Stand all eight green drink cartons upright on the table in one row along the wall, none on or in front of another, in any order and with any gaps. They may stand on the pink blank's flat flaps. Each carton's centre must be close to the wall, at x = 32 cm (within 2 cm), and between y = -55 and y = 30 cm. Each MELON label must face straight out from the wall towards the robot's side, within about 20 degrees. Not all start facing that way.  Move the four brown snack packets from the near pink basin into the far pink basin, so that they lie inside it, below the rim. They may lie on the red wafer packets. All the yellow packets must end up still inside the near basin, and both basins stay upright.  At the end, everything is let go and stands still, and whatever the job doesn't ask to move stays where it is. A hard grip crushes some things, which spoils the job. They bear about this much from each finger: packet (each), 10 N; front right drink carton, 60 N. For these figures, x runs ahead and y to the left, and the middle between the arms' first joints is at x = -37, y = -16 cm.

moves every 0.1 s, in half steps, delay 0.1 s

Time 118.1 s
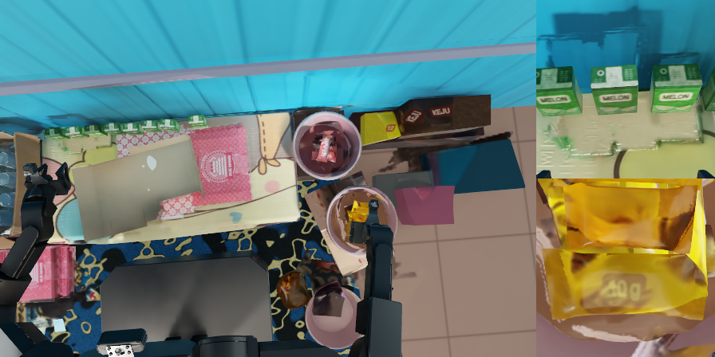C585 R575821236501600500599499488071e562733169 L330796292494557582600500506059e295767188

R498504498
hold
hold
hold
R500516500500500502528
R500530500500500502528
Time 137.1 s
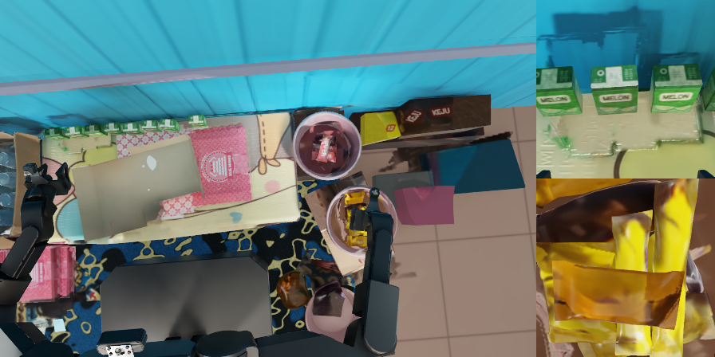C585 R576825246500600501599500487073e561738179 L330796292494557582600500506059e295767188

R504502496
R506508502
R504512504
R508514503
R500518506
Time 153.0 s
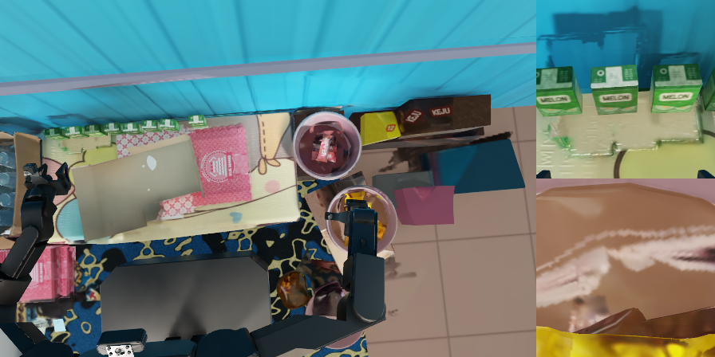C585 R568840248500600500508500600078e556743195 L330796292494557582600501506059e295767188

hold
R500498500500500500495
R500498500500500500495
R500500500500500500495
R500500500500500500495
R500500500500500500495
R500500500500500500495
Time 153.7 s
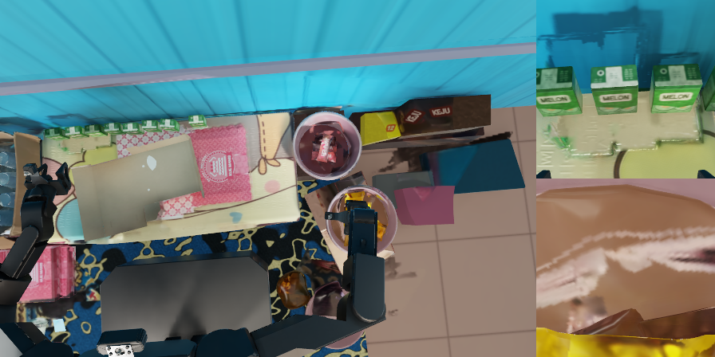C585 R568840248500600500508500600070e556743195 L330796292494557582600501506059e295767188

R500500500500500500495
R500500500500500500495
R500500500500500500495
R500500500500500500495
R500500500500500500495
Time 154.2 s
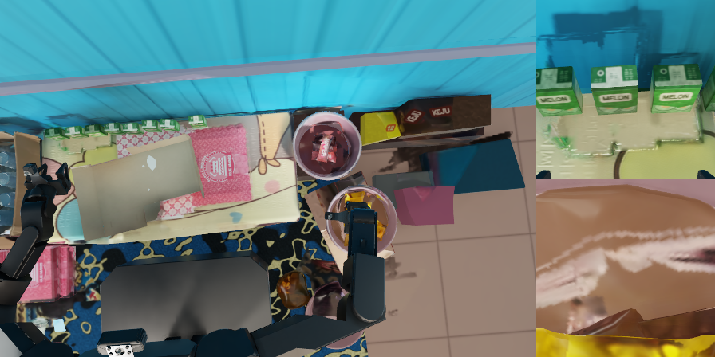C585 R568840248500600500508500600062e556743195 L330796292494557582600501506059e295767188

R500500500500500500495
R500500500500500500495
R500500500500500500509
R500484500
R500468500
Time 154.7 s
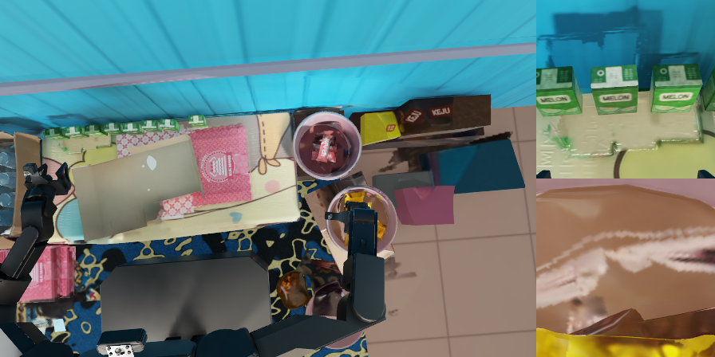C585 R568840248500600500508500600061e556743195 L330796292494557582600501506059e295767188

R500464502
R502466504
R508468501504498500500
R506470498506492504500
R495476490503482508500
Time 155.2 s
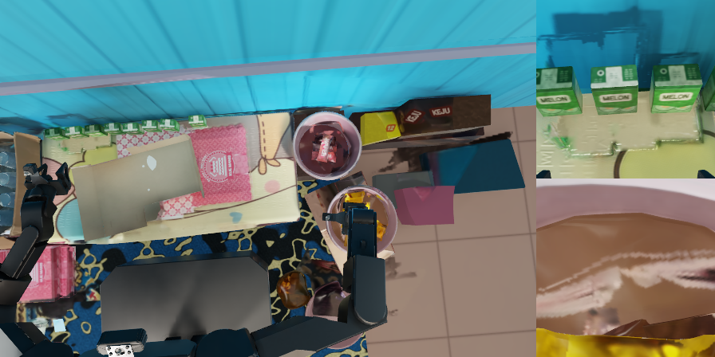C585 R564837248495600499506501600061e557741194 L330796292494557582600501506059e295767188

R489482479501474510500
R482486471499472512500
R480488470499470514500
R488490475497474512500
R496492478497480508500
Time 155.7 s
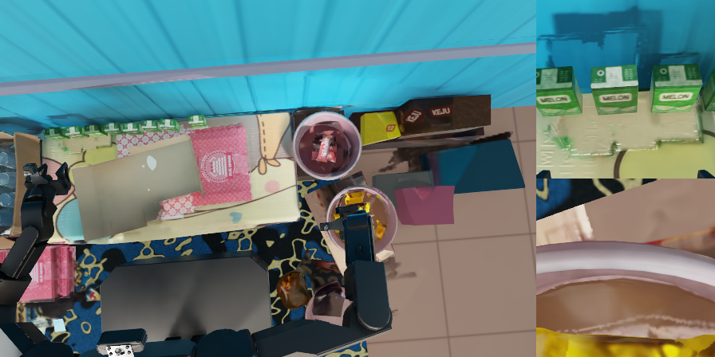C585 R557836243481598496482500598061e558738192 L330796292494557582600501506059e295767188

R503496490500488502500
R509500491
R514508495
R512514495
R513516493
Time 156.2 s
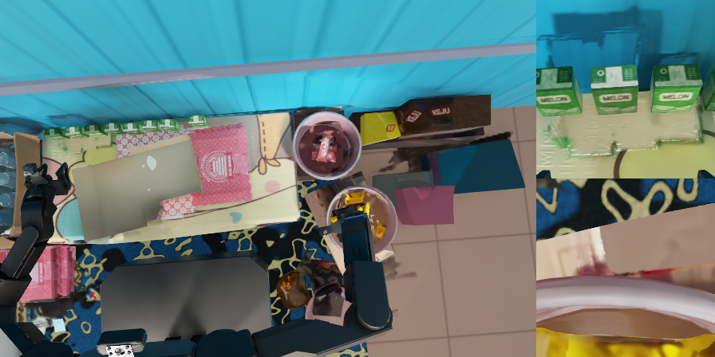C585 R556837242478598496477499597061e558737192 L330796292494557582600501506059e295767188

R513518489
R507524488
R503524490
R505522490
R507518490
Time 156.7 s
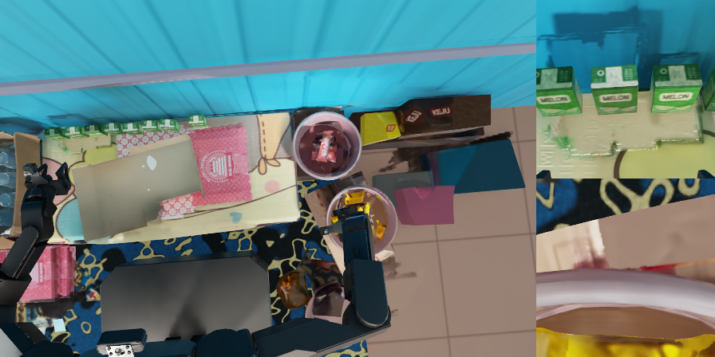C585 R556840243479598497477498597061e557739193 L330796292494557582600501506059e295767188

R507514488
R507508490
R507506490
R507506490
R507506490
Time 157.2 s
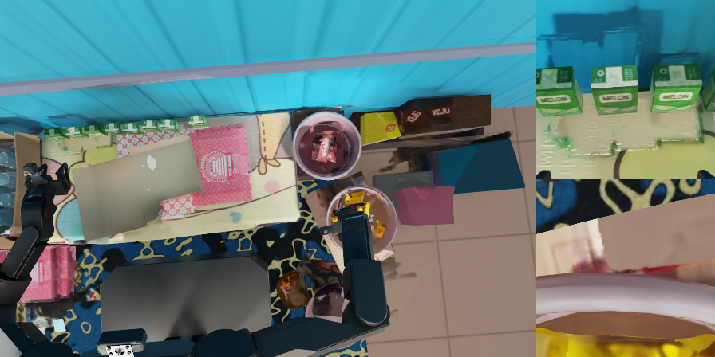C585 R557842242479598496478499597061e557740194 L330796292494557582600501506059e295767188

R504504494
R502502496
hold
hold
hold
R500500498500500500514
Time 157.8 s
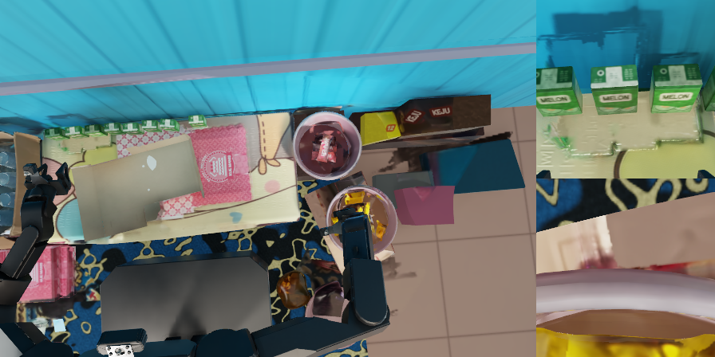C585 R557842241480598496477500597061e557740194 L330796292494557582600501506059e295767188

R500500500500500500507
hold
hold
hold
hold
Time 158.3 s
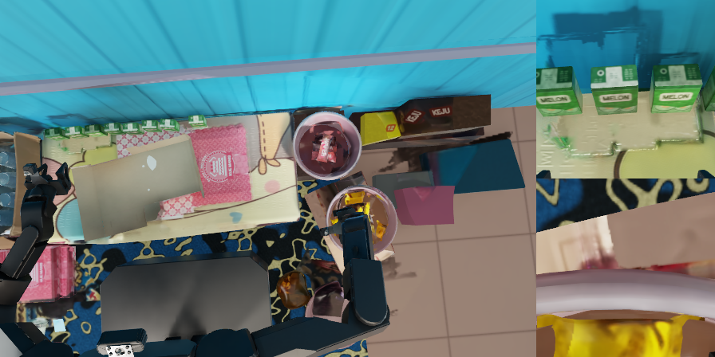C585 R557842241480598496477500597069e557739193 L330796292494557582600501506059e295767188

hold
R500478500
R500458500
R510438507504502498500
R525422516506506496500
R551428522507520488500
R560442528509528483500
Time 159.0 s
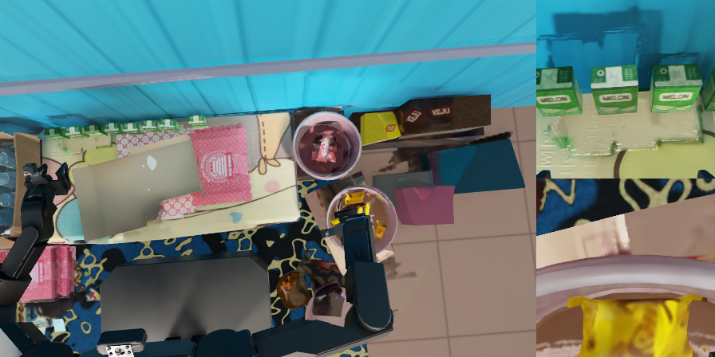C585 R560834240484598493481504598069e558736192 L330796292494557582600501506059e295767188

R566452533511532485500
R576454532509534483500
R560462524507526488500
R544468525509520493500
R540472523507520490500
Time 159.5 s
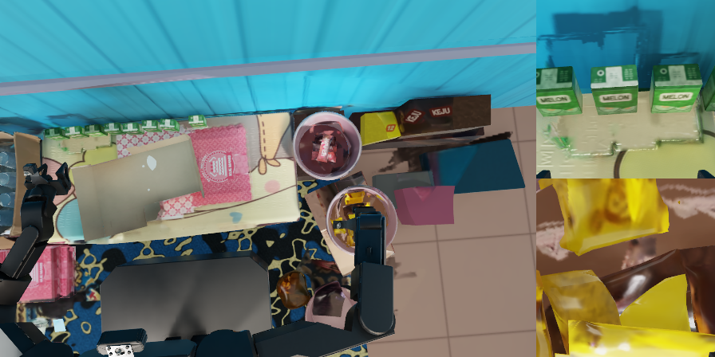C585 R572829243495600497501503600069e559734191 L330796292494557582600501506059e295767188

R534472525507520492500
R520480526506514496500
R504490524506508500500
R494502524508504503500
R494504522508502505500
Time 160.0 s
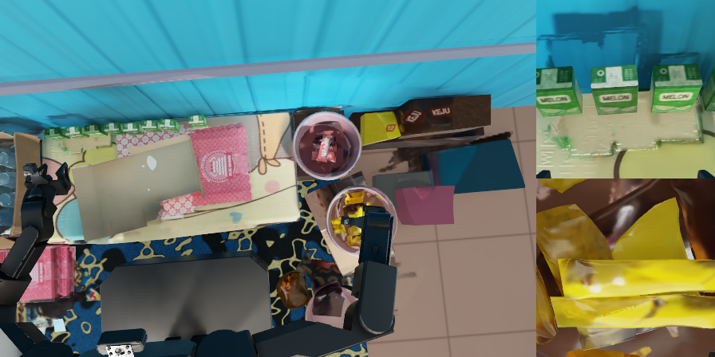C585 R579827244502600497512503599069e558735191 L330796292494557582600501506059e295767188

R495508516506502504500
R497510512
R495512508
R498514504
R498512504
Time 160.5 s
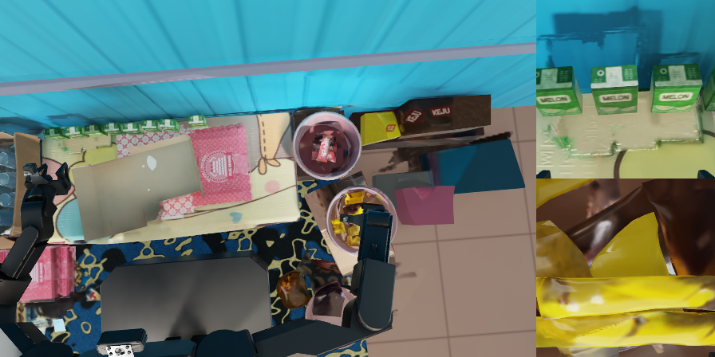C585 R579830245501600499512500599069e558736193 L330796292494557582600501506059e295767188

R498506506
R498500506
R498498506
R498498506
R498498506
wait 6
R498504504500498500531
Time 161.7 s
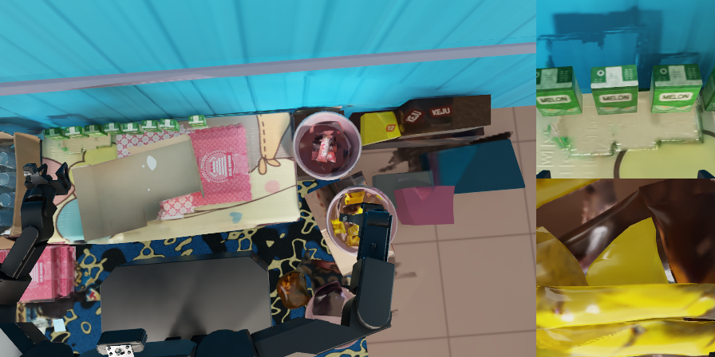C585 R578831246500600500512500599069e557737193 L330796292494557582600501506059e295767188

R494510506500494500531
R491518507500490498520
R494522504498488498500
R496526498496492498500
R501526492496498496500
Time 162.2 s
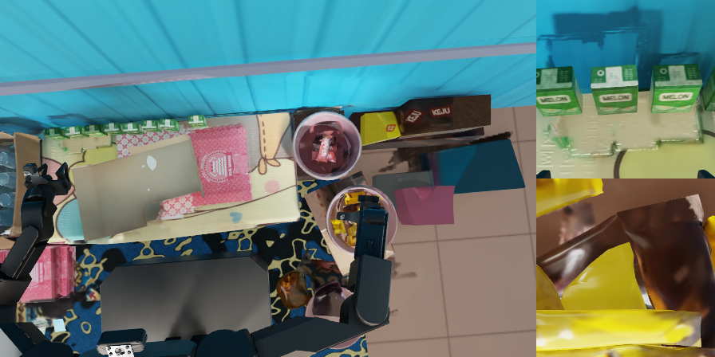C585 R576834249499600502507498600098e557739195 L330796292494557582600501506059e295767188

R503520492
R503518488
R500516494
R498518494
R498518494
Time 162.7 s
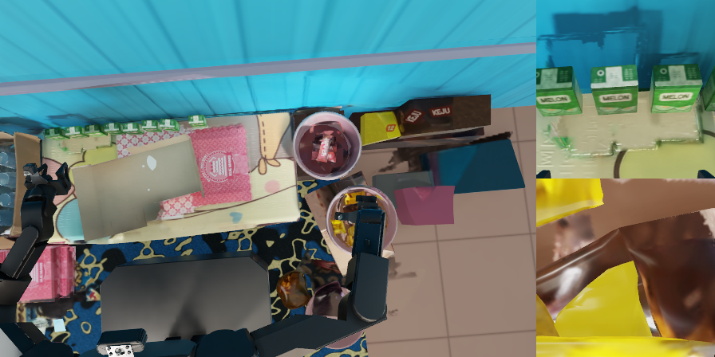C585 R576838249500600502507498600098e556741196 L330796292494557582600501506059e295767188

R500512494
R501508492
R501506492
R503504492
R501504492
R503504492
R501504492
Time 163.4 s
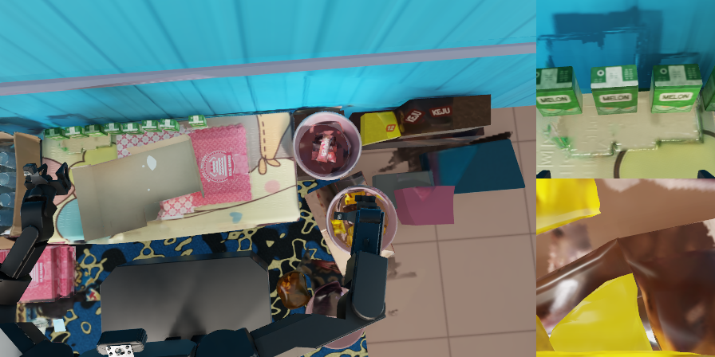C585 R576839249500600501507499600099e556742197 L330796292494557582600501506059e295767188

R502502494
hold
hold
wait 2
R500500500500500500495
R502498500500500500495
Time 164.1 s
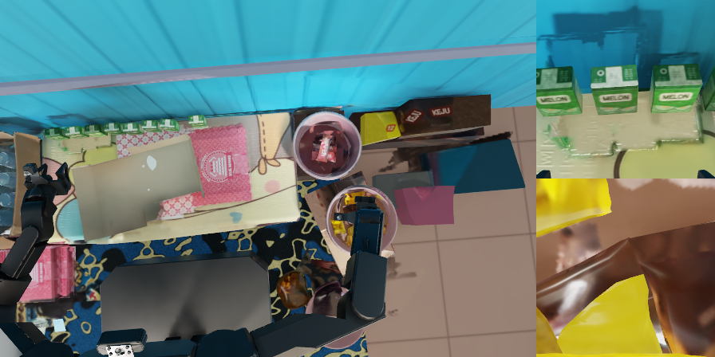C585 R576840248501600501507499600098e556742197 L330796292494557582600501506059e295767188

R500498500500500500495
R502498500500500500495
R500498500500500500495
R502498502500500500495
R502498502500500500495
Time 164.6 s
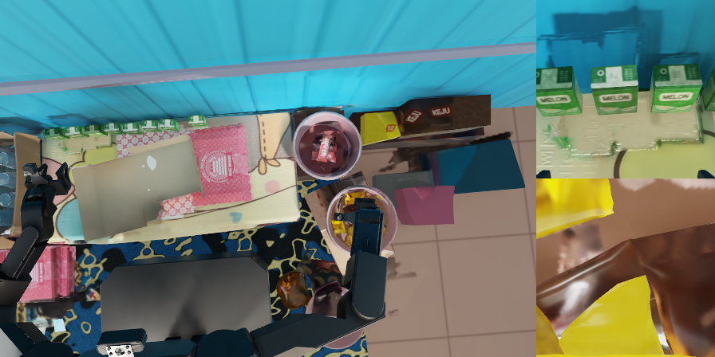C585 R576840248500600500507500600089e556742197 L330796292494557582600501506059e295767188

R502498500500500500495
hold
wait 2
R502484500
R502468500
R498466506
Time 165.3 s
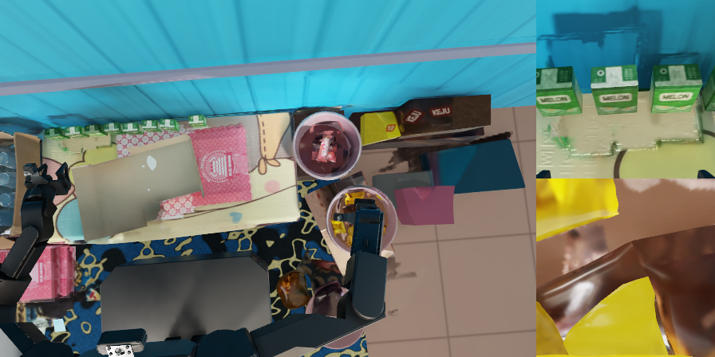C585 R575839247500600499507501600086e556742197 L330796292494557582600501506059e295767188

R497466510
R497474510502506502500
R489478515504514506500
R478484526507526511500
R469488534509532513500
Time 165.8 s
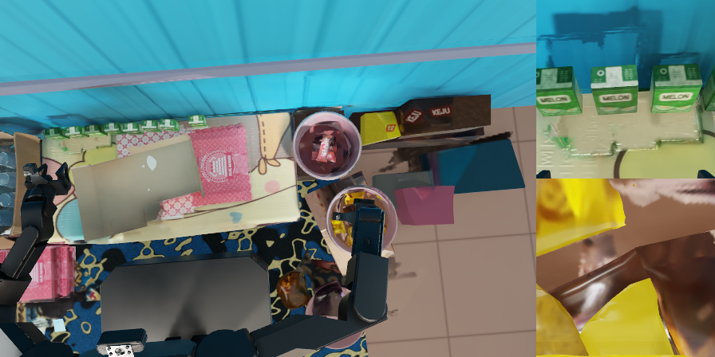C585 R573835248497600498515502599086e556741196 L330796292494557582600501506059e295767188

R470492530507534513500
R460504527505534516500
R456508527507532517500
R462504527509534515500
R468502520507532513500
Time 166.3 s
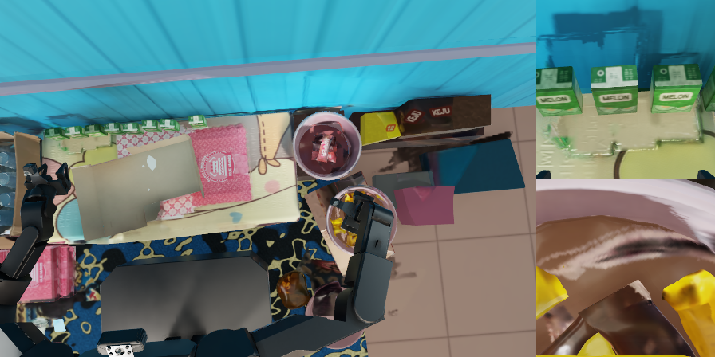C585 R566833254489599505542500591086e556743195 L330796292494557582600501506059e295767188

R470504520507530513500
R475510516505520510500
R481514511504510506500
R483516509504506504500
R488518505
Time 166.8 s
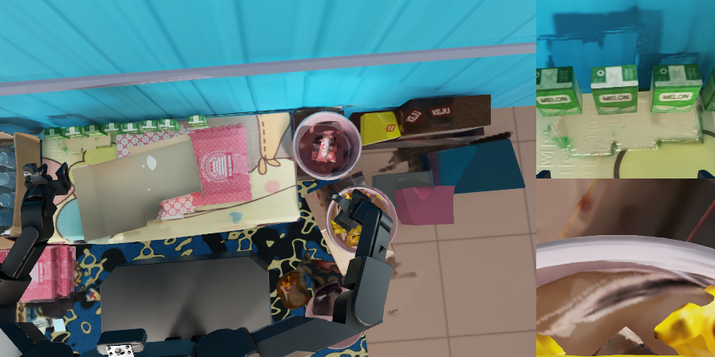C585 R562835257485598511558499582086e556747193 L330796292494557582600501506059e295767188

R488518505
R489518507
R492518505
R494518504
R494514504
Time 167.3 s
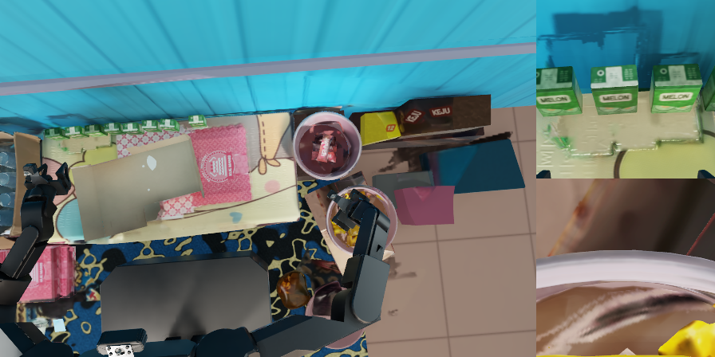C585 R562839257485598512558499581086e555748194 L330796292494557582600501506059e295767188

R492510503
R492506503
R494504504
R494504504
R494504504
R494504502
R496502500
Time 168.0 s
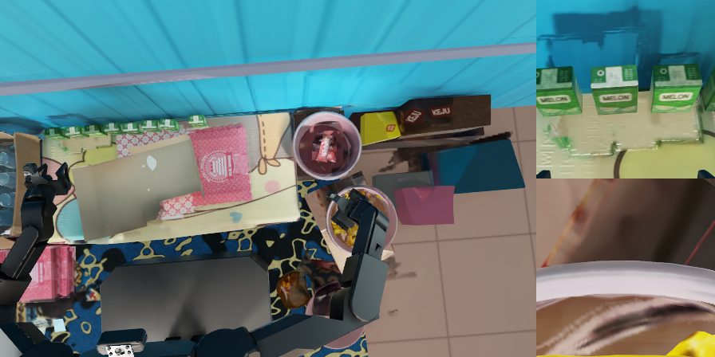C585 R561840257484598512558500581086e555749194 L330796292494557582600501506059e295767188

hold
hold
hold
hold
R498498502500500502507
R500498502500500500507
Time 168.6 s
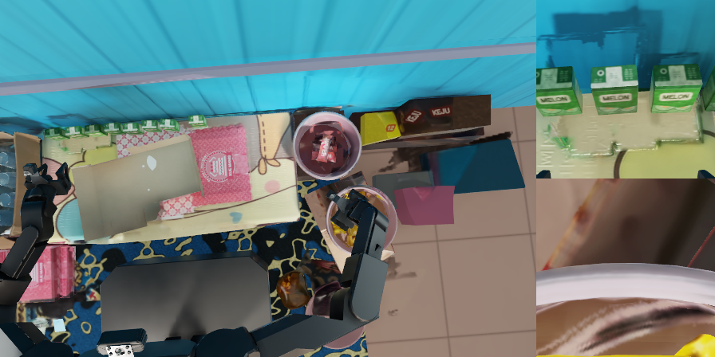C585 R561840257484598512558500581087e555750194 L330796292494557582600501506059e295767188

R500500504500500500505
hold
hold
hold
R502474500
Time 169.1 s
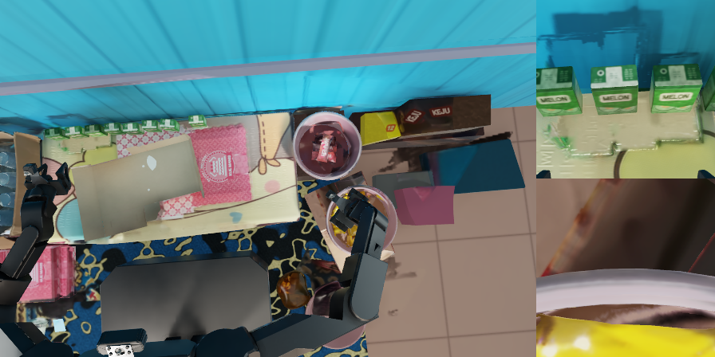C585 R560841257484598511558500581091e555750194 L330796292494557582600501506059e295767188

R502452502
R508436501504504500500
R529430492502508496500
R541442483498522494500
R540466477494534494500
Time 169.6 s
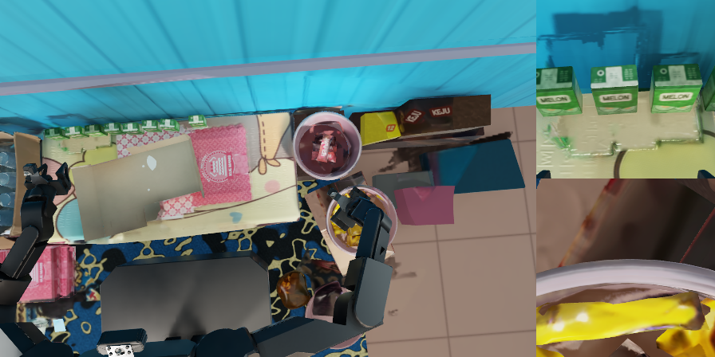C585 R561830258484598513565501576091e557745191 L330796292494557582600501506059e295767188

R538484469493534491500
R542482469493534491500
R546480467493536491500
R546478471492536493500
R544480467490534495500
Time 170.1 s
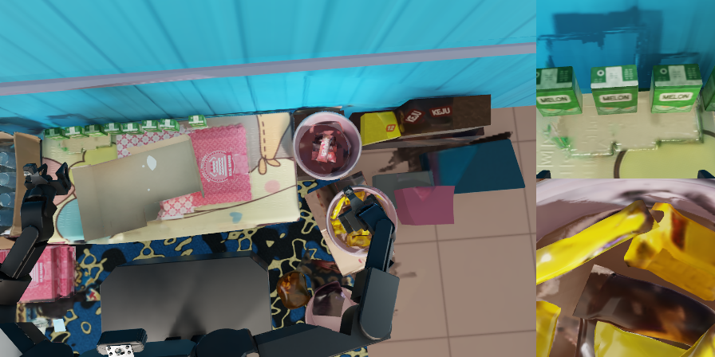C585 R570827252493599510587501550091e559740186 L330796292494557582600501506059e295767188

R544480473492536495500
R546480471490536493500
R544478471490536495500
R542478475492536497500
R542478475492536495500
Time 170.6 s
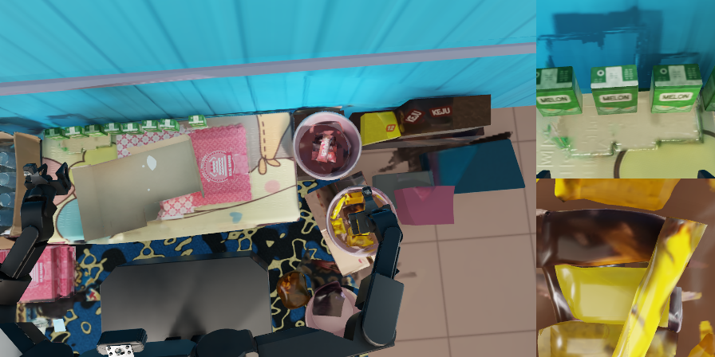C585 R578825248497600504598502522091e560737183 L330796292494557582600501506059e295767188

R531482482494522496500
R525488484496514498500
R521494489498516498500
R521502491498512498500
R513510493
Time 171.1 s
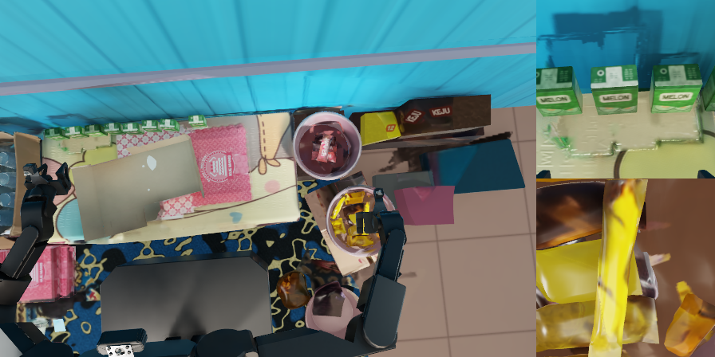C585 R583824245500600501600500504091e560736183 L330796292494557582600501506059e295767188

R510512497
R504514500
R498518502
R500518500
R504514502
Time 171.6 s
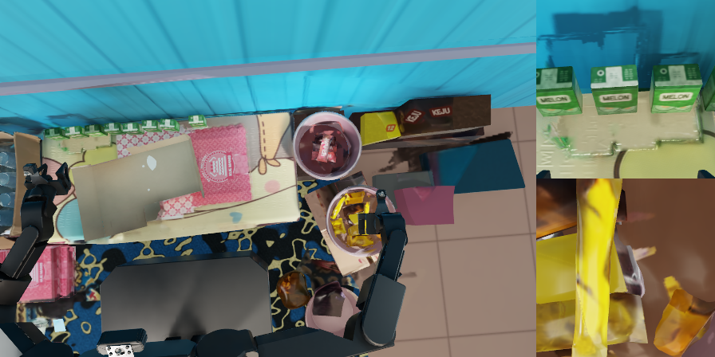C585 R585827244500600499600500503091e560738183 L330796292494557582600501506059e295767188

R502506502
R500502504
R500498504
R500498504
R500498504
R500498504
hold
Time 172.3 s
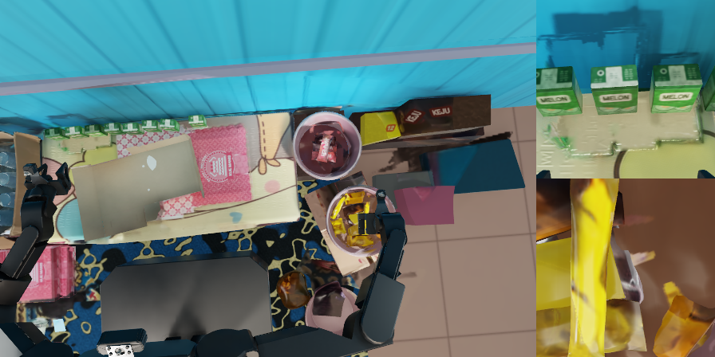C585 R585828244500600499600500502091e560739184 L330796292494557582600501506059e295767188

hold
hold
hold
R498504502500502500460
R494510504500504500460
R488516505500504500460
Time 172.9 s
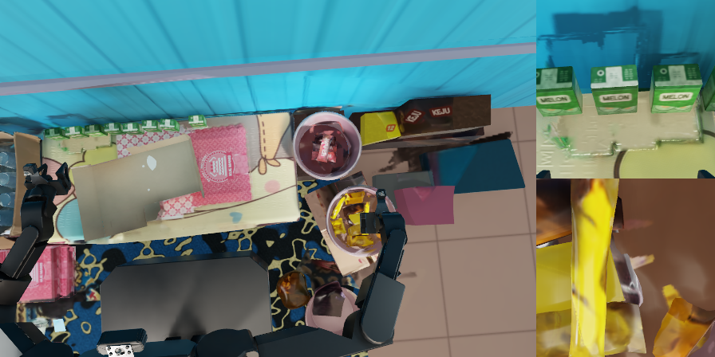C585 R585829245501600500600499501058e560740184 L330796292494557582600501506059e295767188

R481522507500506502474
R481522507500506502490
R477524506500506502500
R479524507
R480524505498502502500
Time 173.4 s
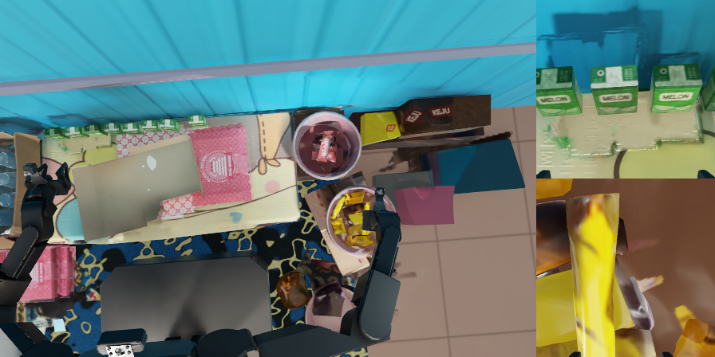C585 R583833246501600500600499495031e559743185 L330796292494557582600501506059e295767188

R486524503
R494520504
R500516502
R502516498
R500518498
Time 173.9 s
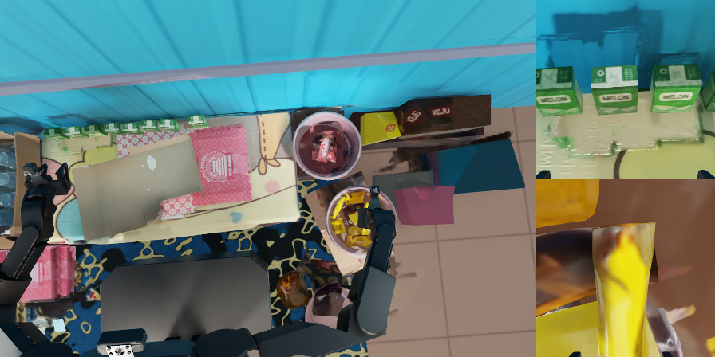C585 R581837248500600500600500494031e558746187 L330796292494557582600501506059e295767188

R500518498
R500514498
R500510496
R500506496
R500504496
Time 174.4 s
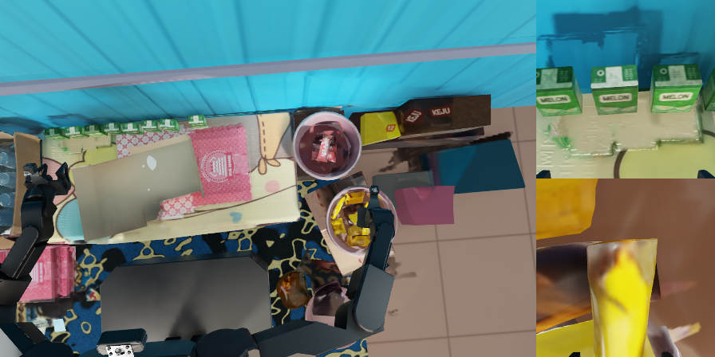C585 R581839248500600500600500493031e557748188 L330796292494557582600501506059e295767188

R498504496
R498504496
R498502496
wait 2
R500502498500500500495
R500502498500500500495
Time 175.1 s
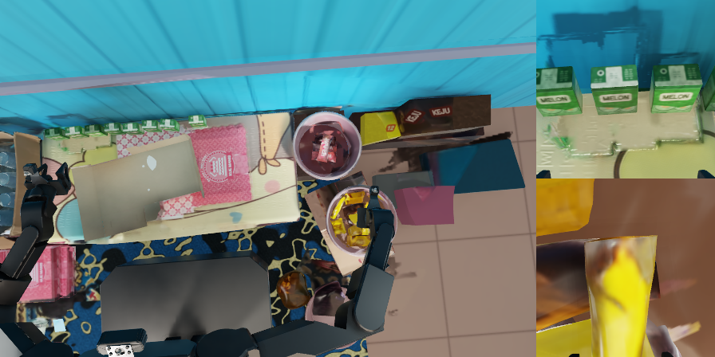C585 R581840248501600500600499494030e557748188 L330796292494557582600501506059e295767188

R500502498500500500495
R500500498500500500495
R500500498500500500495
R500500500500500500495
R500500500500500500495
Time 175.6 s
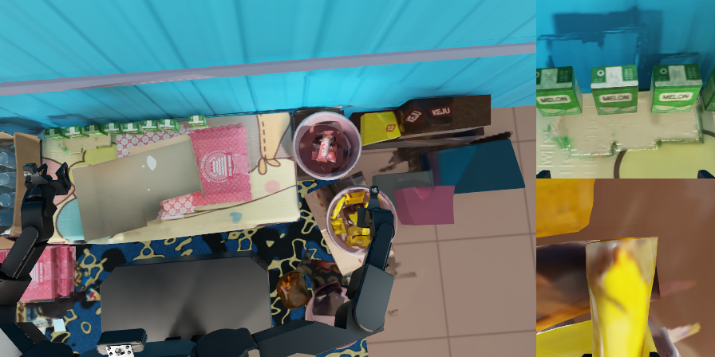C585 R581840248501600500600499494021e557748188 L330796292494557582600501506059e295767188

R502500500500500500495
R500500500500500500495
R500500500500500500495
hold
R502484500500500500509
